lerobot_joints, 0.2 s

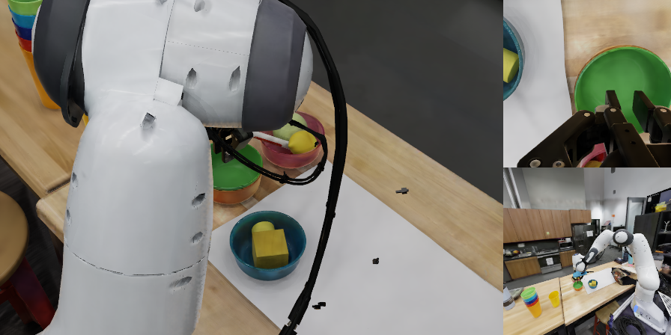R joints 17 21 14 -119 -10 141 54, 512 303 106, 2 1 -100, 29 96 2, 23. Camera -161 -266 965, 56 42 -71, 60 -80 0
{"j1.pos": 16.8, "j2.pos": 21.3, "j3.pos": 14.0, "j4.pos": -118.9, "j5.pos": -10.1, "j6.pos": 141.2, "j7.pos": 54.2, "grip.pos": 25}

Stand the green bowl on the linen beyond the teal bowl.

{"j1.pos": 19.1, "j2.pos": 28.2, "j3.pos": 14.1, "j4.pos": -108.6, "j5.pos": -10.8, "j6.pos": 136.2, "j7.pos": 55.0, "grip.pos": 24}
